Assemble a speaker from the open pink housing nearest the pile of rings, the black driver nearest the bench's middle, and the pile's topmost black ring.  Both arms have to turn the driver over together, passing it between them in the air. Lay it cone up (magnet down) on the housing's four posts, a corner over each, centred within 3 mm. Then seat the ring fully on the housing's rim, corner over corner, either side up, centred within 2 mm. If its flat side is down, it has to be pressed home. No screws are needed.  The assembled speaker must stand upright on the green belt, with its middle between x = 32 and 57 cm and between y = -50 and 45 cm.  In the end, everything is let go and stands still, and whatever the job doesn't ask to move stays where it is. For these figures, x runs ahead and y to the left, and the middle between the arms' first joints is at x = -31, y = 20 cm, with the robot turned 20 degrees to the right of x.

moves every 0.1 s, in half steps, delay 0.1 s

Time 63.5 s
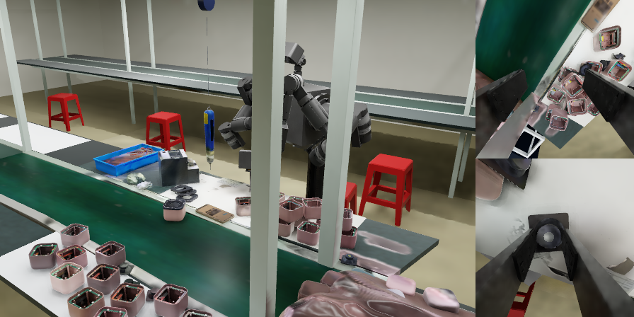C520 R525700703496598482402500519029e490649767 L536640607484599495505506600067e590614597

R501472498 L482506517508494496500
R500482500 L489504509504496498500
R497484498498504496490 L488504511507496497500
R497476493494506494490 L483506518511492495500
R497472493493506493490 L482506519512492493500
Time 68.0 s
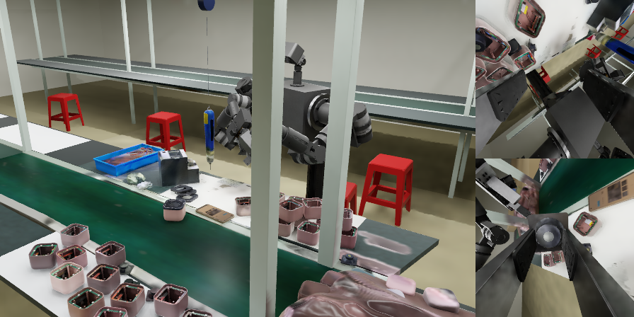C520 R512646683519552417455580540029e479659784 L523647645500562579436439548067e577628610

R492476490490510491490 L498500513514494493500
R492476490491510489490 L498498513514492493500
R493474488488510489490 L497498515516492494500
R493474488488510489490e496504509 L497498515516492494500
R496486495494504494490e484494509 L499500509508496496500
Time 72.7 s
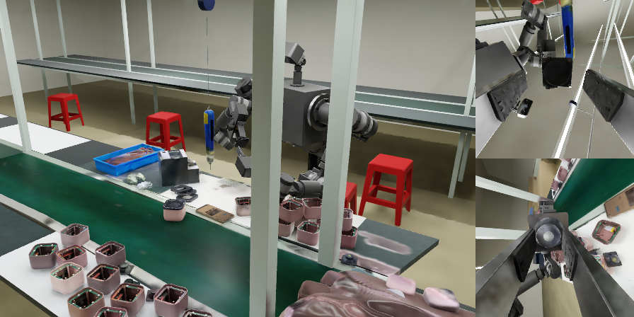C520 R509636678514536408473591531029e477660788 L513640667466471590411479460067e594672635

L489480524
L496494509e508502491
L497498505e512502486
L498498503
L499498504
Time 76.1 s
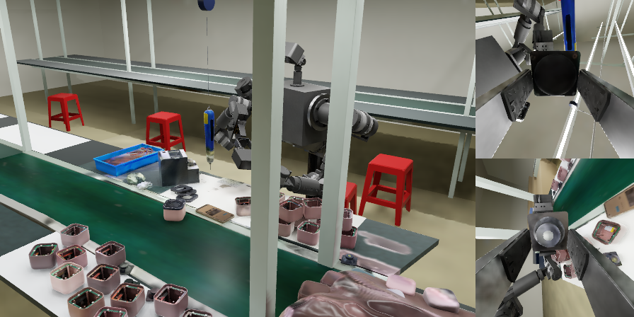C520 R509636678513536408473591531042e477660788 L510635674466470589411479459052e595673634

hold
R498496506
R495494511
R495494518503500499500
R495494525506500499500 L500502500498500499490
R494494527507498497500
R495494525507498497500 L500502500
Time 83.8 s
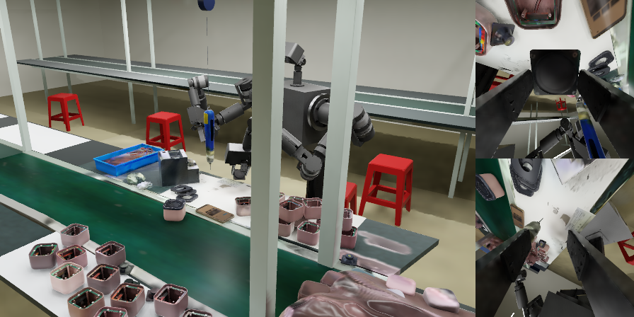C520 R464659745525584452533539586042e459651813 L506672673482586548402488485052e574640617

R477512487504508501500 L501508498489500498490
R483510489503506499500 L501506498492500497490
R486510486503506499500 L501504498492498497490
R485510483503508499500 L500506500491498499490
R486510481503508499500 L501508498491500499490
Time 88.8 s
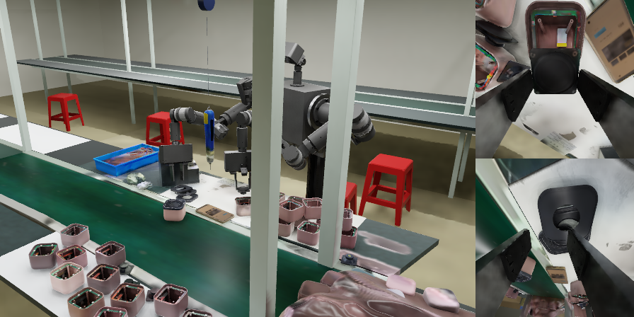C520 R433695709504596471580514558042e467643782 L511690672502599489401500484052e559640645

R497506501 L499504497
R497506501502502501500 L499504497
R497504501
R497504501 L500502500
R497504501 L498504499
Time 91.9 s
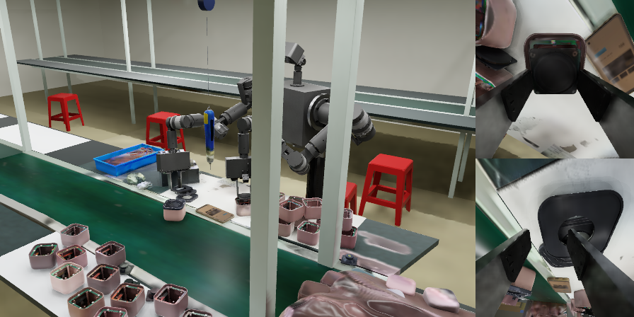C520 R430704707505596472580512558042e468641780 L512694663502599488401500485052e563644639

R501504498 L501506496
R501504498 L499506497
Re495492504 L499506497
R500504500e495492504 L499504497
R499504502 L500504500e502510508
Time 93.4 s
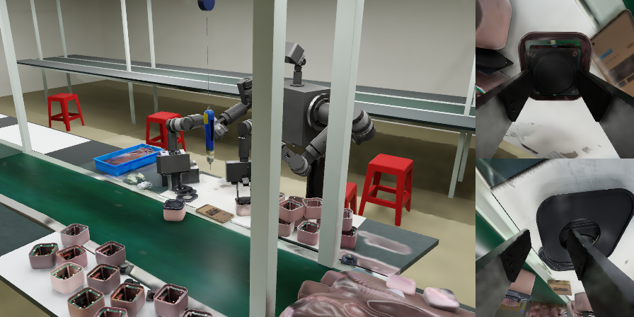C520 R430707707505596472580513558042e467641781 L512697662502599489401500485052e564647640

hold
hold
hold
hold
R500500500499498497465 L500500500500500500514
R500500500500498500465 L500500500500500500506
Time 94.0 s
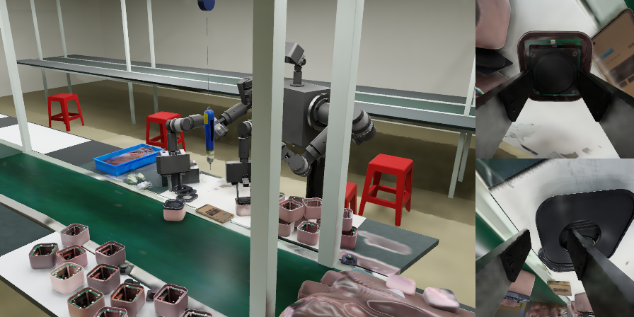C520 R430708707506596472580512559033e467641781 L512698662502599488401500485056e564647640

R501498498500500500483
R500500500500500500483
R500500500500500500484
hold
hold
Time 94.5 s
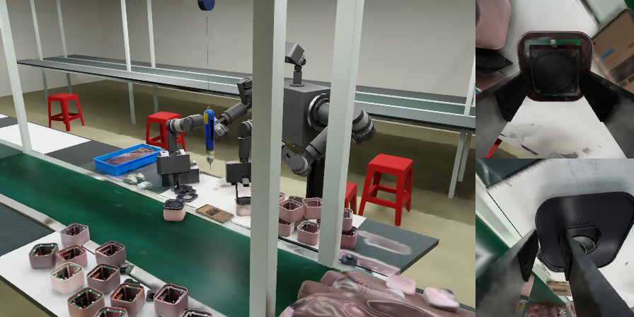C520 R430708707506596472580512559024e467641780 L512698662502599488401500485059e564647640

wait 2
L500496500
L500492500
R500496500 L500486500
R500494500 L500480500
R500494500 L500480500
R500496500 L500488500
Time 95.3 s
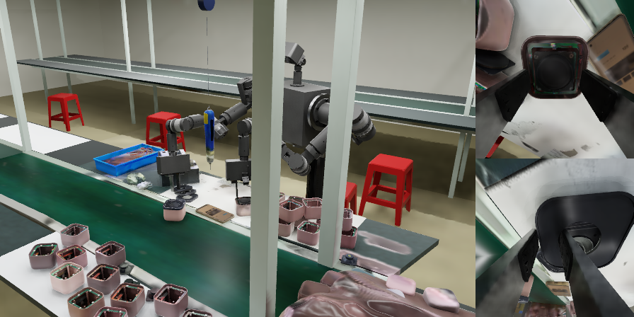C520 R430708707506596472580512559024e467641780 L512695661502599488401500485059e564646640

R500492500 L500494500
R500486500 L500496500
R500486500 L500496500
R500488500 L500496500
R500488500
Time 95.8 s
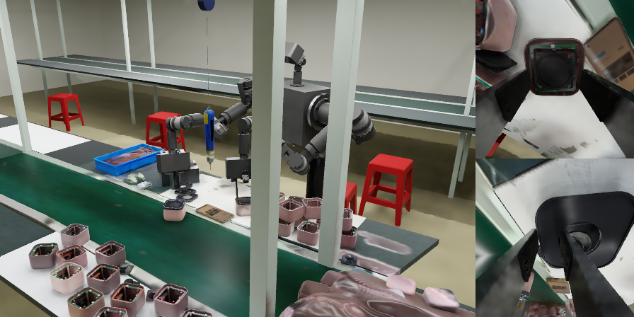C520 R430705707506596473580512559024e467640780 L512693661502599488401500485058e563645640

R500488500 L500496500
R500490500
R500492500
R500492500 L500498500
R500492500
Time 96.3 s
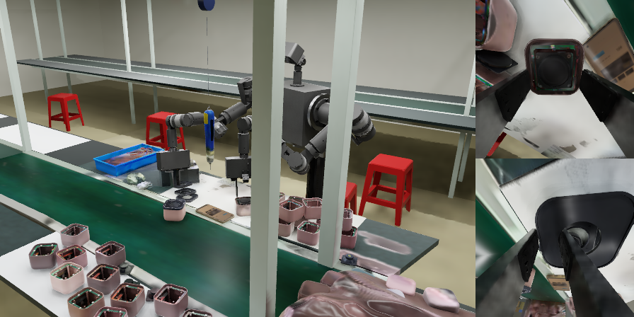C520 R430702707506596473580512559024e466639780 L512693661502599488401500485058e563645640

R500496500
R500496500
R500496500
R498496499
R500494500
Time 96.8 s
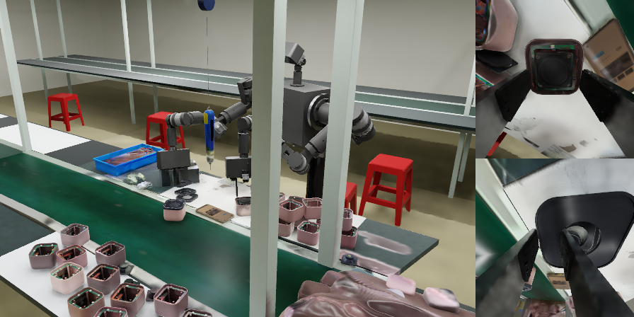C520 R430701707506596472580512559024e466639780 L512693661502599488401500485058e563645640

R500494500
R499496502
R500496500
R500496500
R500494500
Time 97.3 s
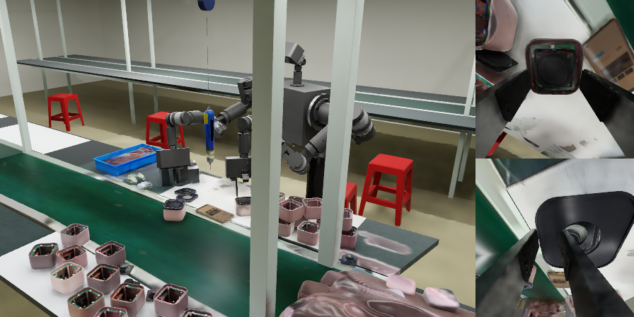C520 R430700707506596473580512559024e466638780 L512692661502599488401500485058e563645640

R500494500
R500496500
R500496500
hold
hold
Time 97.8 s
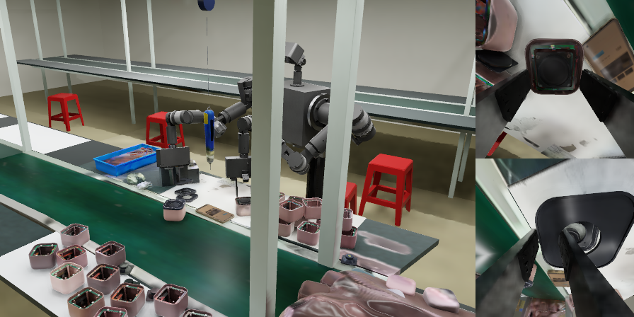C520 R430699707506596473580512559024e466638780 L512692661502599488401500485058e563645640

hold
hold
L500500500500500500528
L501502498498500499528
L501504498498500499507
L500504500
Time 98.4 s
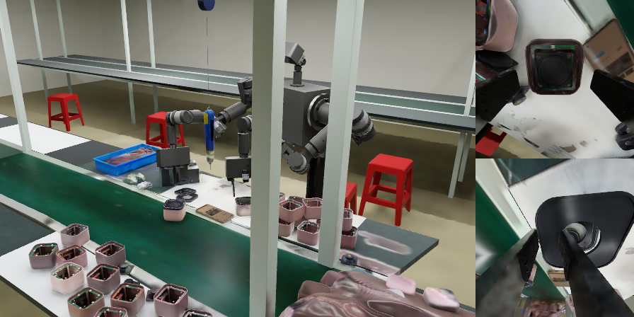C520 R430699707506596473580512559024e466638780 L512693661502599488401500485086e563645640

L501504498
L499504497497500501500
L499506497
L501506498
L501504498498500499500
L499504497
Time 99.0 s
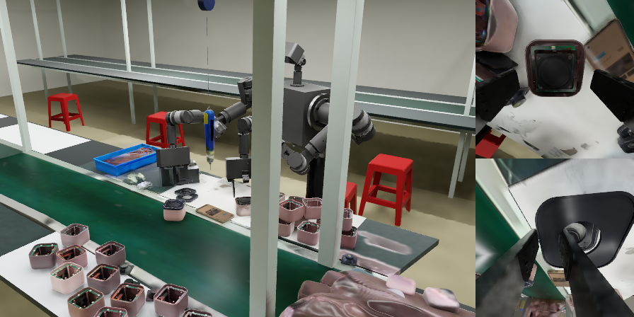C520 R430698707506596473580512559024e466638780 L512694661502599487401500485086e563645640

L499504497497500501500
L501506498
L501506498498500499500
L499504497
L498504499497500501500
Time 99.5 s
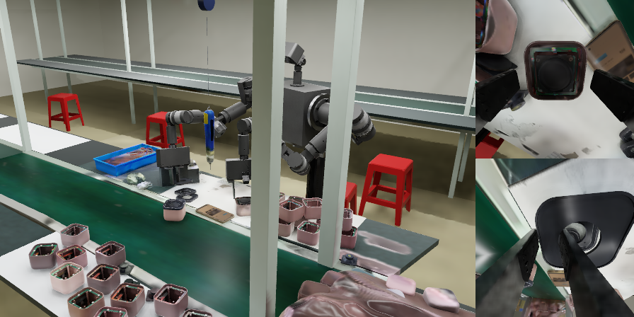C520 R430698707506596473580512559024e466638780 L512695660503599485401501485086e563646640

L500504500
L500506500
L500506500
L500504500
L501504498
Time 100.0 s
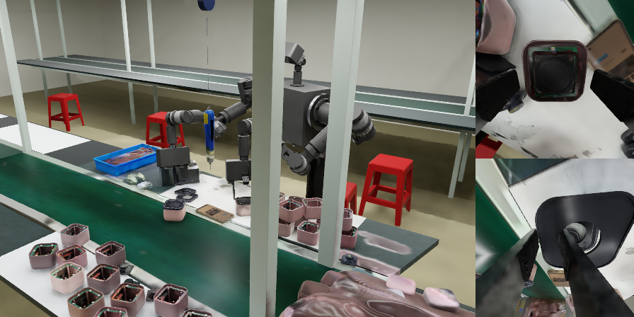C520 R430698707506596473580512559024e466638780 L512696661502599484401500486086e563646641

L501506498
L500506500498500499500e499508512
L498506499e501508513
L500506500
L500504500
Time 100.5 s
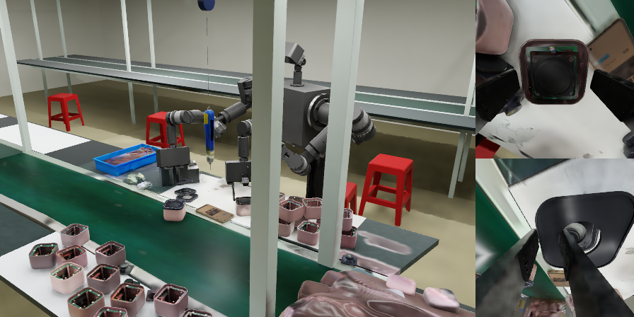C520 R430698707506596473580512559024e466638780 L512697660502599483401500485086e564647642

L501504498
L501506498
L500506500
L500504500
L500504500
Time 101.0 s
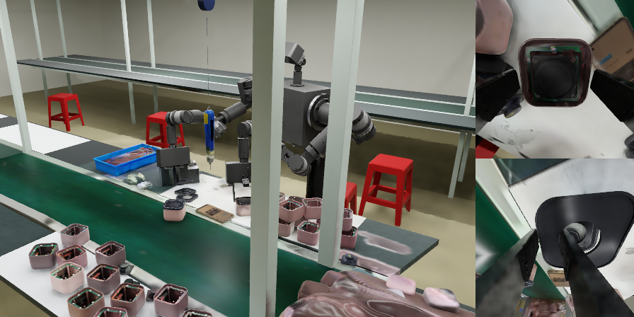C520 R430698707506596473580512559024e466638780 L512698660503599484401500485086e564648642

L500506500498500499500
L498504499
L500504500
L500504500
L501504498
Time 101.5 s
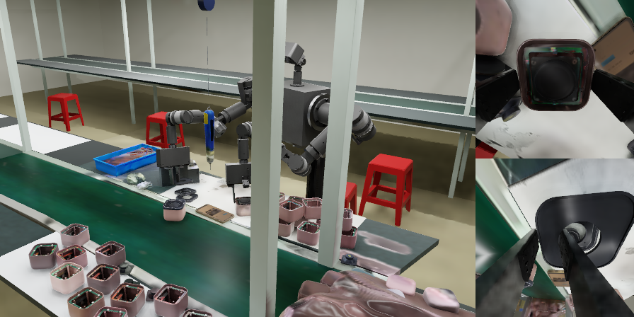C520 R430698707506596473580512559024e466638780 L512699660503598483401501485086e564648642

L500506500
L500506500e503510509
L500504500e503510509
L500506500
L500506500
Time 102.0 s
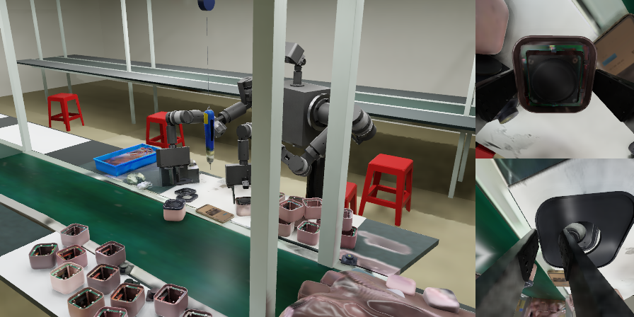C520 R430698707506596473580512559024e466638780 L512701660503598483401500485086e565650643

L500504500
L500504500
L500506500
L501506498
L501504498
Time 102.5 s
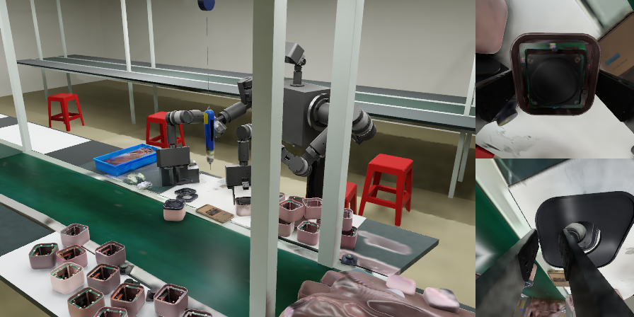C520 R430698707506596473580512559024e466638780 L512702660503598483401501485086e565650643

L500504500
L500506500
L498506499
L498504499
L500504500
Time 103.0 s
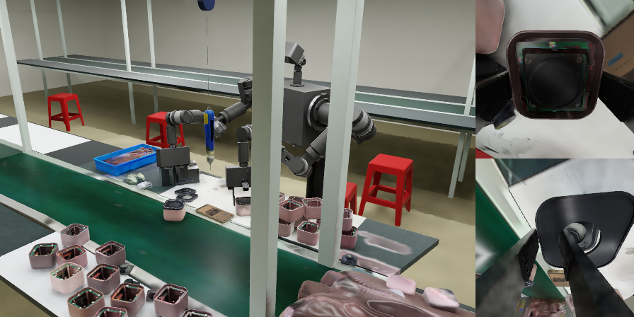C520 R430698707506596473580512559024e466638780 L512703660503598483401501485086e565651643

L500506500
L500506500
hold
hold
Le502506508
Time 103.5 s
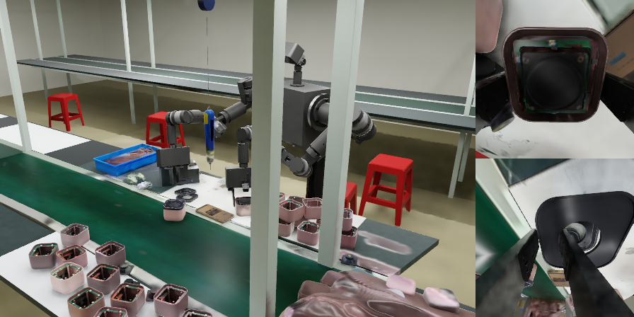C520 R430698707506596473580512559024e466638780 L512704660503598483401501485086e565651643

Le502506508
hold
hold
hold
R502488501497502501490 L500500500500500500484
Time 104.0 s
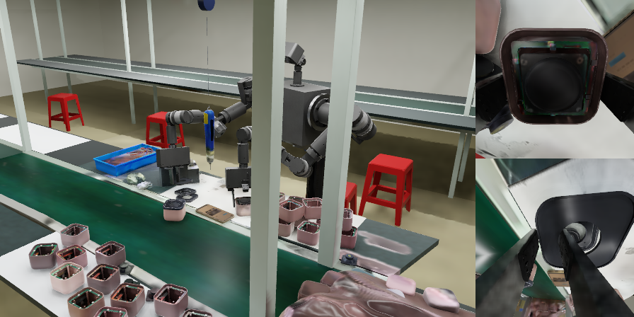C520 R430698707506596473580512559024e466638781 L512704660503598483401500485086e566652644

R504476501494504498490 L500500500500500500484
R503478502494504498490 L500500500500500500488
R503478502494506498490 L500500500500500500488
R503474502494506498490 L500500500500500500488
R503474502494504498490
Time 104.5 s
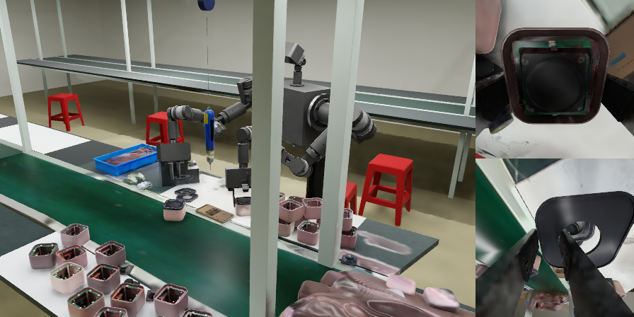C520 R431692707506594467582514555024e464640784 L512704660503598483401500485083e566652644

R504474501493504500490
R503474502493506500490
R503472502496504499490
R503472502496504499490
R502482501
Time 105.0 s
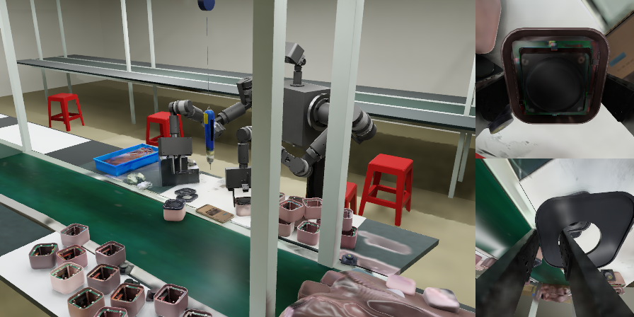C520 R432685708505592462585516550024e463642787 L512704660503598483401500485083e566652644

R502484504496504499490 L500498500
R503476507494504498490e502512504 L500496500
R502474508494504498490e503510502
R502476508494506498490 L500496500
R502476508495504497490 L500496500
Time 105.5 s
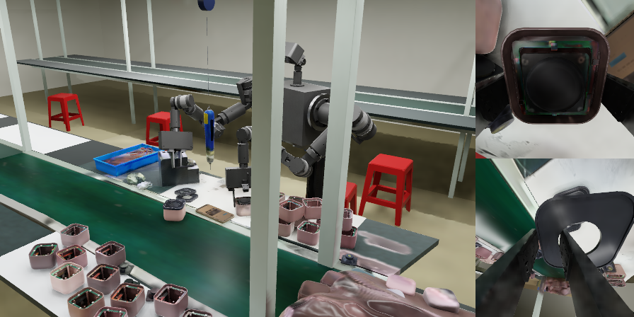C520 R433678709504590457587518546024e463643789 L512704660503598483401501485083e566652644

R502474508495504497490 L500496500
R502474508494506498490
R501478506496504499490 L500496500
R500452524491508496490 L498474492500502500490
R501424544486514493490 L496452485500506500490
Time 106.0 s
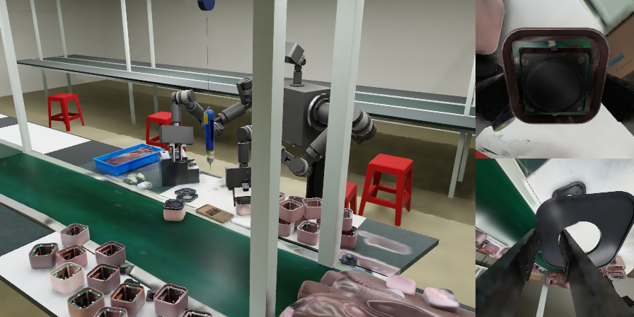C520 R433671712504587451590518541024e462644792 L512702660503598483401501485083e565651643

R504432565490512491490e490506525 L487444465499512502490
R510444579492508490490e492508526 L479442445499516502490
R510468557496506492490 L485464454500512500490
R508488532 L492486473500506500490
R508492524501502496490 L493492478500506500490
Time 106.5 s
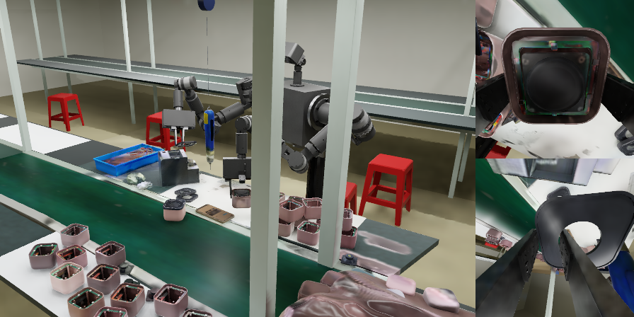C520 R435656727506583444594514531024e459646799 L509690650501598482400500496083e563643638

R508492524 L491492477500506500490
R510492524501502498490 L491494477500506500490
R510492524501502496490 L493494478500508500490
R508492524 L493494478500506500490e502482479
R504496515 L496496488e501486484
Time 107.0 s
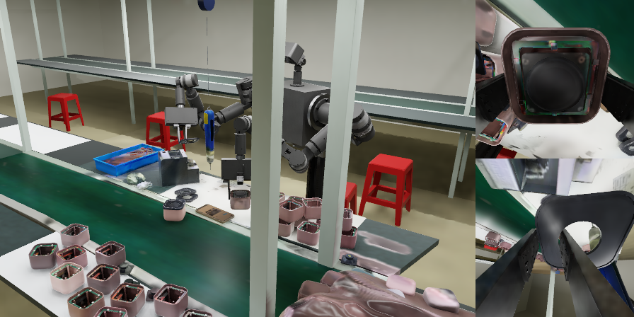C520 R438654734508583445595510530024e459646801 L507689644500598482400501503083e563641634

R508498513501502498490 L496500485500504500490
R517500518502502497490 L493502478500508500490
R520500521502500497490 L492504476500506500490
R518500520502500497490 L492504476500506500490
R518500520502500497490 L492502476500506500490
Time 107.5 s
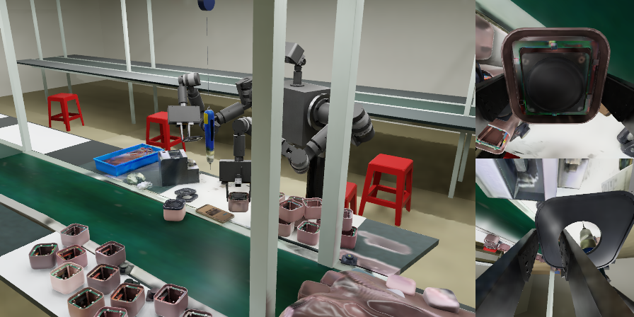C520 R441654739510583446595508529024e459647802 L505689639499598482400501508083e564639630

R518500520502502497490 L491502477500506500490
R518500520505502496490e494498523 L491502477500508500490
R513500513e492496526 L494502484
R515500513 L494502484500504500490
R523502513502500497490 L493502481500506500490
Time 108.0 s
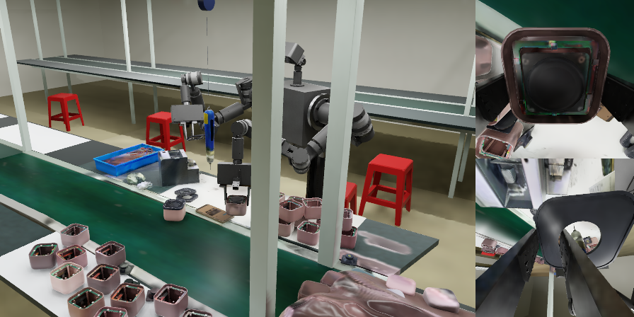C520 R446654743512585448596504528024e458648806 L503690633498598482401501514083e565637628

R524504511503500495490 L493502478499506502490
R524502511504502498490e496500517 L493502478500506500490
R525502512504502498490e494496523 L493504478500506500490
R524502514505500496490 L493502478500506500490
R525502512 L493502478500506500490
